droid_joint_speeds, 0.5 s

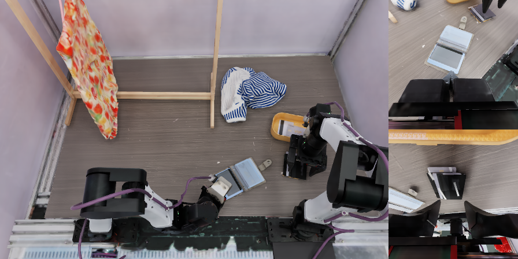R joints -11 87 47 -49 0 4, 195 -336 38, 1 1 -100, -26 -97 -1, 65. L joints -88 106 30 43 -40 -24, 111 -68 19, 66 -63 -42, -67 -74 5, 0. Camera -172 0 960, 50 2 -87, 0 -100 -3

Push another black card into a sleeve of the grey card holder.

[-0.02, 0.04, -0.04, 0.08, 0.00, -0.02, 0.24, 0.00, 0.00, -0.01, 0.00, 0.00, 0.00, 1.00]
